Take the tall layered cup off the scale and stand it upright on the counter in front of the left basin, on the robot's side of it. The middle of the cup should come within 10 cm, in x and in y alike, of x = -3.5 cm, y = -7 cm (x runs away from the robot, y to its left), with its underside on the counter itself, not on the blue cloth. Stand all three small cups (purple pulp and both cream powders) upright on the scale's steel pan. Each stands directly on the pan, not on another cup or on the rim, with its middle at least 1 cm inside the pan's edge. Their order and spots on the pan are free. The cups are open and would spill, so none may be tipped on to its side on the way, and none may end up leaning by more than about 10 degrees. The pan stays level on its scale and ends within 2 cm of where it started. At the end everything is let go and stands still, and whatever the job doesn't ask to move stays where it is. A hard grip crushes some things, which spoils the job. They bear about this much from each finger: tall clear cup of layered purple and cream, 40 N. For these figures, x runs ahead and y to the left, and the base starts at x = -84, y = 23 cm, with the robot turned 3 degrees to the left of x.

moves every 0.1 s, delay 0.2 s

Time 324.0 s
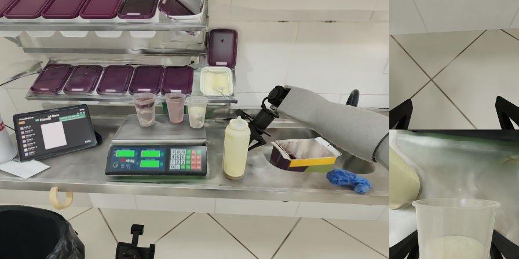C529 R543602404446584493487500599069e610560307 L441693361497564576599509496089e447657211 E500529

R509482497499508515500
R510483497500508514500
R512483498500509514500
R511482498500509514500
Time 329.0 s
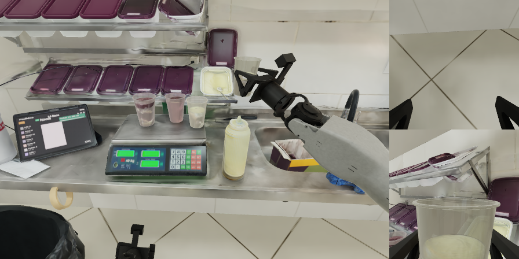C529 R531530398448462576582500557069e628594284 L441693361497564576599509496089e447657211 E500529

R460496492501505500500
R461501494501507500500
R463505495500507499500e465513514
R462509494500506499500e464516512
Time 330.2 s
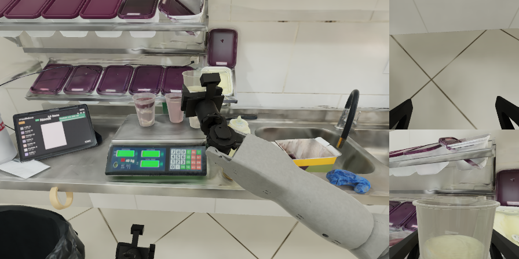C529 R495540394473462588596499529069e596605297 L441693361497564576599509496089e447657211 E500529

R481541501498505499500
R487535505499505499500e474525487
R494526506500506500500e473526485
R494522503499504501500
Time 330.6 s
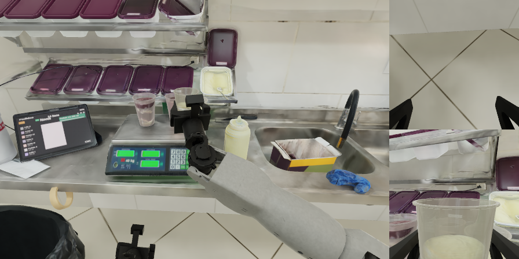C529 R488553394480462591598499521069e586614294 L441693361497564576599509496089e447657211 E500529

R491524501
R495516502501501499500
R501512504e484517487
R499512503500502499500e481519485
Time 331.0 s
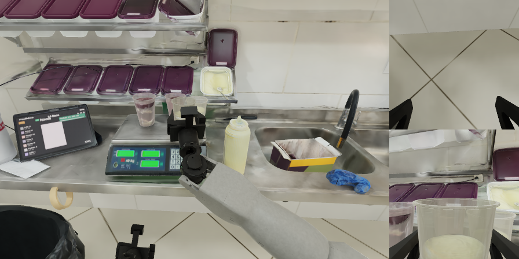C529 R486561396485463592599501517069e579621290 L441693361497564576599509496089e447657211 E500529

R495514499
R490516496
R496509498
R501506500e489511490
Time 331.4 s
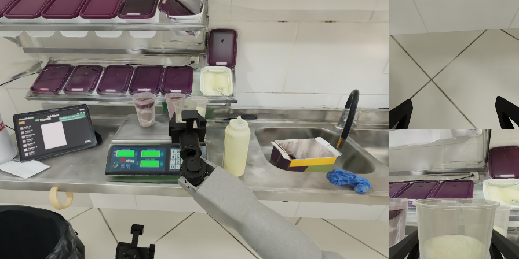C529 R487565398487463592599500515069e575625286 L441693361497564576599509496089e447657211 E500529

R501508501e487514487
R498512499
R493513497
R496505498
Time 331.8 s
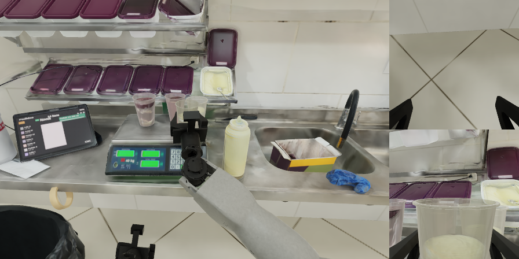C529 R488566398488462592599501513069e572628284 L441693361497564576599509496089e447657211 E500529

R498503499
R498503499
R498503499
R498503499
R498503499
R498502499
hold
R499501500500501500521
R499501500500501500521
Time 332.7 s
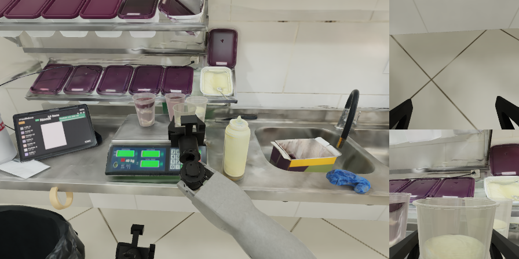C529 R487567398487462592599500514069e571629283 L441693361497564576599509496089e447657211 E500529

R500500500500500500514
hold
R502501501
hold
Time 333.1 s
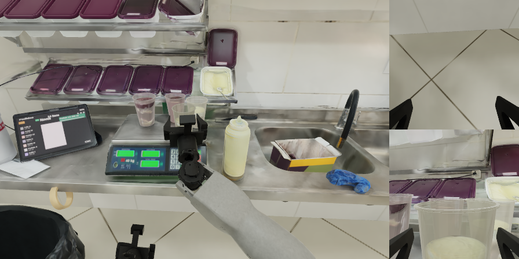C529 R486567397487462591599500514089e571629283 L441693361497564576599509496089e447657211 E500529

hold
R504501486
R507501471
R509499463e506520475
R508500464498500499500e500522472
R502490473493499499500
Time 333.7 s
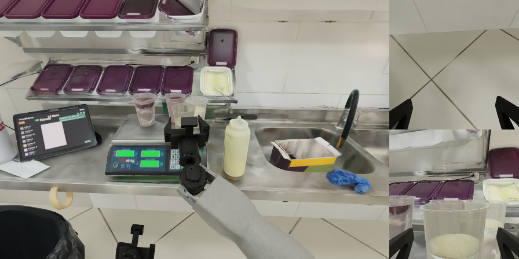C529 R488566390487461591599500514089e573631280 L441693361497564576599509496089e447657211 E500529

R496475480491498499500
R490460494490496500500
R486456504489495500500e462488517
R477462516487493498500e456481523
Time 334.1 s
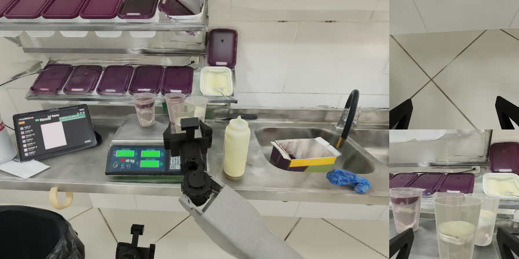C529 R488563381484473595599498516089e571635275 L441693361497564576599509496089e447657211 E500529

R469469522485491498500
R466478525487491497500
R471478525490493498500
R475483526490494497500e487463531
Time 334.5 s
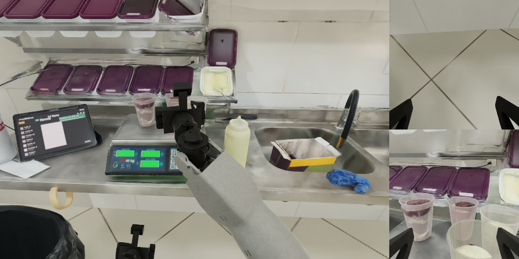C529 R480551388475492596597499525089e558627284 L441693361497564576599509496089e447657211 E500529

R475486527489494496500e493459533
R477482528491494496500
R479480529491495496500
R486486517495496498500e501468521
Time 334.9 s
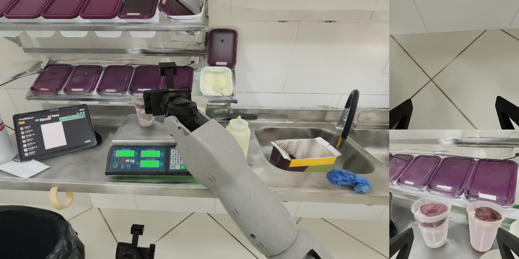C529 R470547399466509594594500534089e552614295 L441693361497564576599509496089e447657211 E500529

R480494512496499498500e500470518
R479499516495501497500
R482510518494506498500
R478511506497507499500e481488503
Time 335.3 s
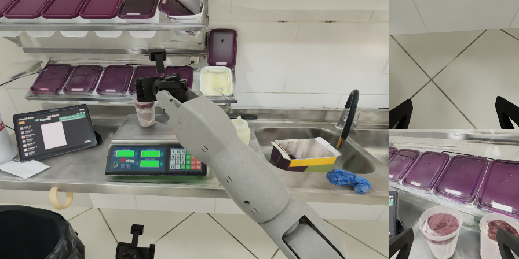C529 R463544406463518591593499538089e549602303 L441693361497564576599509496089e447657211 E500529

R476513498498506500500e487491502
R481513499498504499500
R494503503499505501500
R495502503500503501500
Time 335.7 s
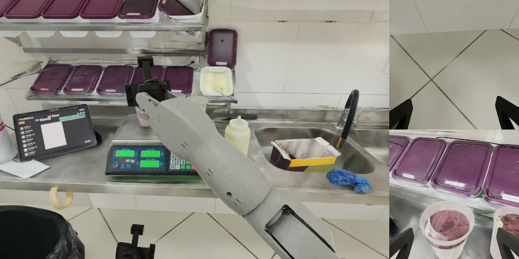C529 R455551409472525593596499530089e543597305 L441693361497564576599509496089e447657211 E500529

R494504504500502500500e500492504
R494505504500502500500e502490505
R495502504500502500500
R499501506499503500500
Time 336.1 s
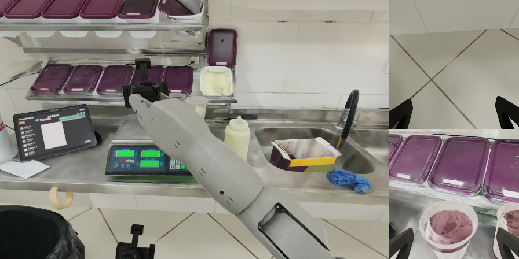C529 R453553410476525594597500525089e540596304 L441693361497564576599509496089e447657211 E500529

R498503505
R494502502e500493503
R496499500e502493504
R499496500
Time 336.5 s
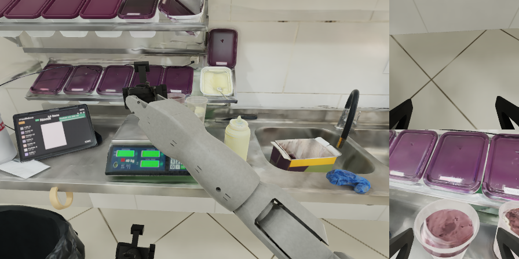C529 R453555413479527594598500522089e540594305 L441693361497564576599509496089e447657211 E500529

R503497502
R504499502
R503499501
R502499501
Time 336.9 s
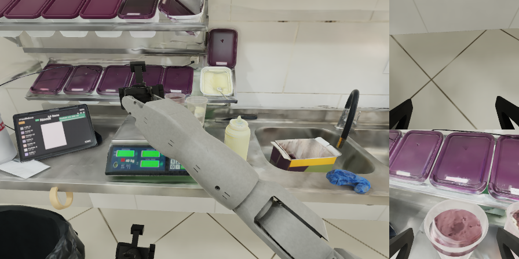C529 R450555412478526594597499523089e540593306 L441693361497564576599509496089e447657211 E500529

hold
hold
hold
hold
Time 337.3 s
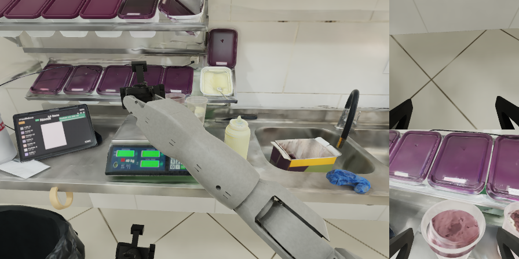C529 R451554412478526594597500523089e540593306 L441693361497564576599509496089e447657211 E500529

hold
R499511499
R498522498500501500500
R499531503
R497537506
R500525506
R501517508
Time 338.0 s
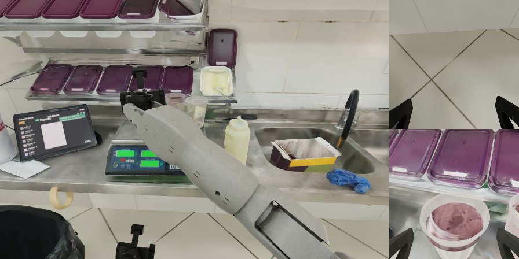C529 R450561413479526594598501522089e540595305 L441693361497564576599509496089e447657211 E500529

R499515510
R498514510
R497512507
R496507506
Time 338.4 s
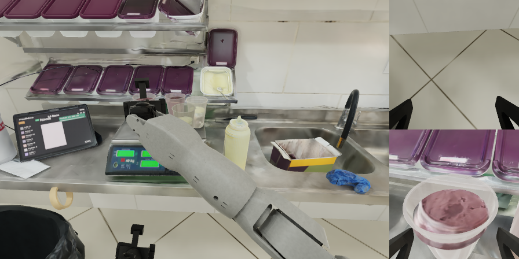C529 R451568416479526594598501521089e541597304 L441693361497564576599509496089e447657211 E500529

R496504506
R495502506
R494501505
R495502505
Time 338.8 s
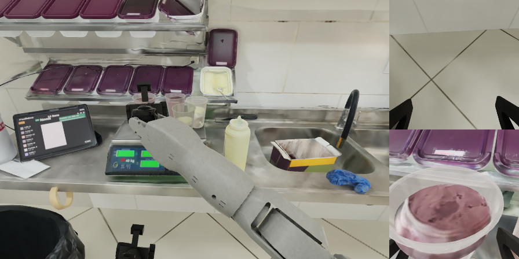C529 R451572420480527594598501521089e540596304 L441693361497564576599509496089e447657211 E500529

R495502505e500493504
R496502503e502493504
R498500501501500500495
R501499501500500500495
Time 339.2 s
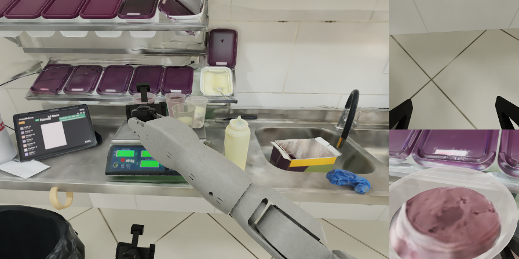C529 R449573422480526594598500521089e539595305 L441693361497564576599509496089e447657211 E500529

R501500501500500500492
R501500501500500500492
R500501500500500499492
R500501500500500499492
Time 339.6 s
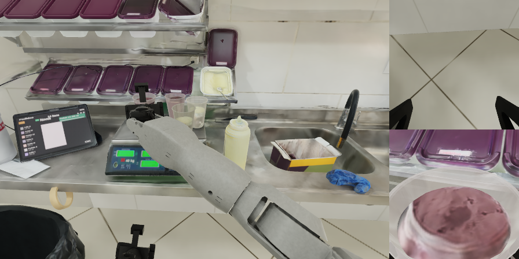C529 R448573422479526594598500521080e540594305 L441693361497564576599509496089e447657211 E500529

R500500500500500500492
R500500500500500500492
R500501500500500500492
R500500500500500500495
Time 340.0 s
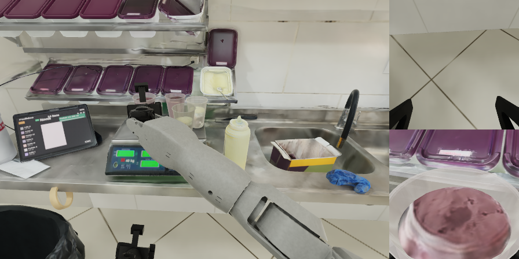C529 R448573422479526594598500521070e540594305 L441693361497564576599509496089e447657211 E500529

R500500500500500500495
R500500500500500500506
hold
hold
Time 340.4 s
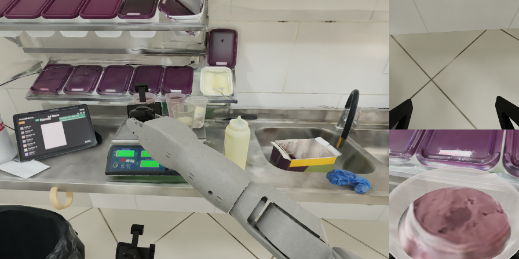C529 R448573422479526594598500521070e540594305 L441693361497564576599509496089e447657211 E500529

hold
R500490492500498500500
R500480484500495500500
R502477474501493500500
R505474469502493501500
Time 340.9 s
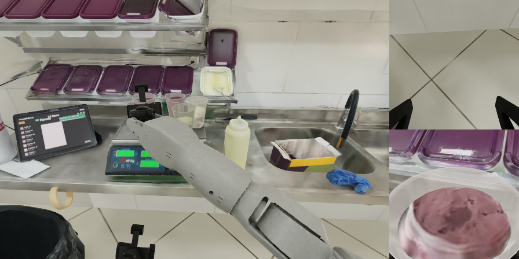C529 R448572420477528593597499524070e541594306 L441693361497564576599509496089e447657211 E500529

R506477466502492502500
R505485479501495502500
R508489479501497501500
R511488473501496501500
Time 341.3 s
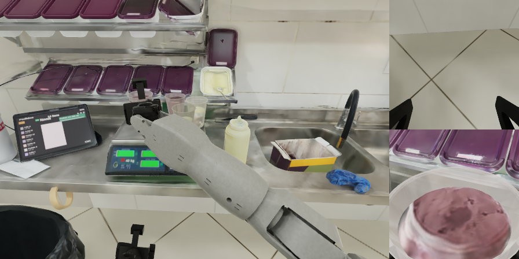C529 R449566408468528591594499534070e548598305 L441693361497564576599509496089e447657211 E500529

R510485463502494502500
R508488477502497502500
R513492480501499501500
R518493475e518511495
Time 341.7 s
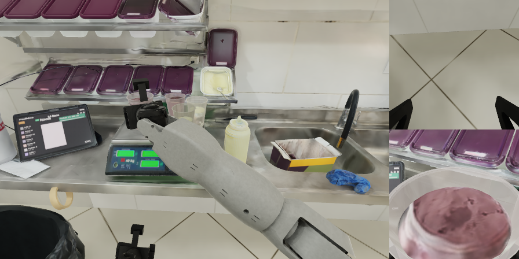C529 R452564397462528588592499540070e555603303 L441693361497564576599509496089e447657211 E500529

R520492466e522514493
R515493479
R517496482
R523497479501501501500
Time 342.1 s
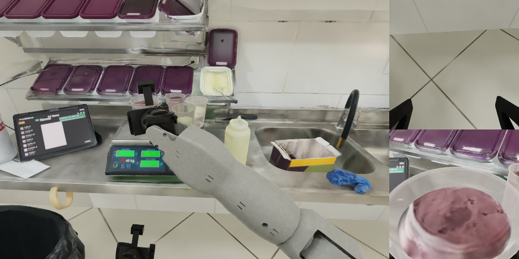C529 R458564386461528588591499540070e562608301 L441693361497564576599509496089e447657211 E500529

R527496472502502502500
R520497483
R520499485501502501500
R525498481501503501500
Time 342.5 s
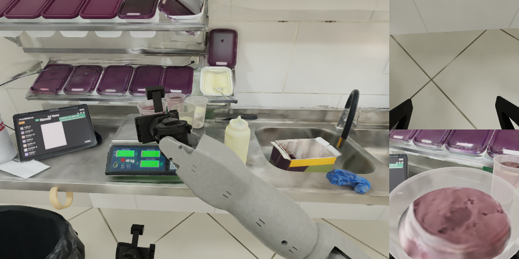C529 R466564379463527589592499539070e566613297 L441693361497564576599509496089e447657211 E500529

R531498476501504501500e482542464
R521501483500503502500e483533471
R518506479499502502500e487530471
R525503479500502502500
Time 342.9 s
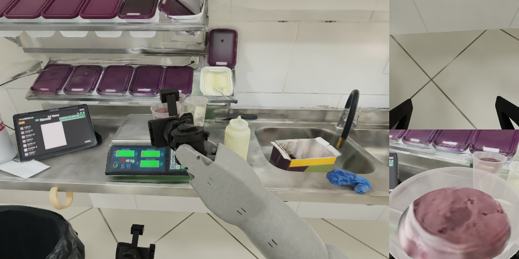C529 R476565374468527591594498534070e566622290 L441693361497564576599509496089e447657211 E500529

R534498481501505502500
R523498488501503501500
R526499491500504500500
R531496490501505500500 L500498500
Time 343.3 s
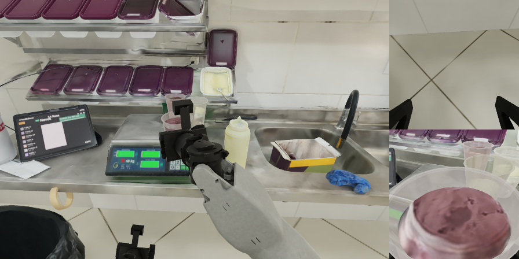C529 R484569366469527591595499532070e566632279 L441694361497564576599509497089e447656211 E500529

R537494486501505501500
R527497492500504501500
R527497494501504500500
R530496493501504501500
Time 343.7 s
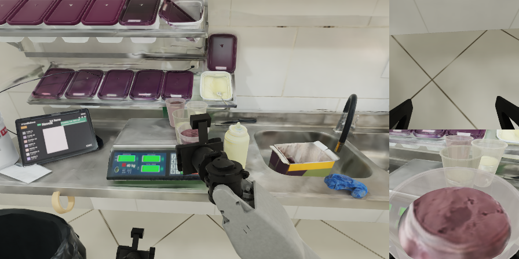C529 R502578364476528593597499525070e577641271 L445701363497565576599510495089e450659213 E500529

R538498491502505501500
R529500495501504500500
R525501495501504500500
R529499495501504501500
